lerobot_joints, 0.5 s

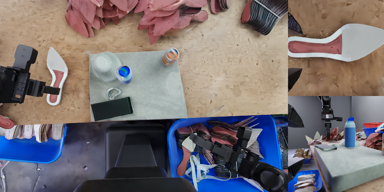R joints 144 -73 -72 -129 -112 3 57, 146 -228 127, 43 90 -13, -5 -12 -99, 59. L joints 33 143 0 -114 138 34 7, 346 349 78, 0 -3 -100, -23 -97 3, 64. Camera 300 -7 767, 2 -5 -100, -1 -100 5
{"right_j1.pos": 144.4, "right_j2.pos": -72.5, "right_j3.pos": -71.6, "right_j4.pos": -129.4, "right_j5.pos": -112.4, "right_j6.pos": 3.4, "right_j7.pos": 57.4, "right_grip.pos": 62, "left_j1.pos": 33.3, "left_j2.pos": 142.7, "left_j3.pos": -0.5, "left_j4.pos": -114.3, "left_j5.pos": 138.3, "left_j6.pos": 33.9, "left_j7.pos": 7.5, "left_grip.pos": 68}

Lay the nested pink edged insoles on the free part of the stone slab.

{"right_j1.pos": 144.4, "right_j2.pos": -72.5, "right_j3.pos": -71.6, "right_j4.pos": -129.4, "right_j5.pos": -112.4, "right_j6.pos": 3.4, "right_j7.pos": 57.4, "right_grip.pos": 63, "left_j1.pos": 35.3, "left_j2.pos": 142.9, "left_j3.pos": 0.9, "left_j4.pos": -113.4, "left_j5.pos": 137.9, "left_j6.pos": 33.5, "left_j7.pos": 9.4, "left_grip.pos": 68}
